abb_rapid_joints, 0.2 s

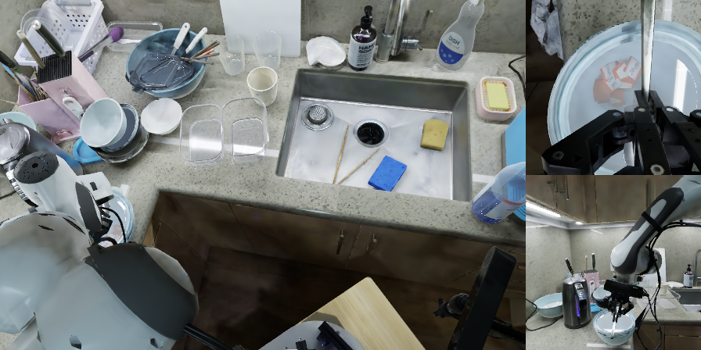R joints 22 15 -6 -126 21 149 44, 570 174 110, 11 20 -97, 70 68 22, 8. Camera 50 -117 964, 42 -15 -89, -53 -84 -11
MoveAbsJ [21.5,14.9,-6.4,-125.6,21.0,148.9,44.4], vmax, fine, tool0;
g_MoveTo 7.9;

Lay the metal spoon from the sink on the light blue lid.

MoveAbsJ [21.2,15.8,-6.2,-124.7,22.6,149.0,42.9], vmax, fine, tool0;
g_MoveTo 0.2;
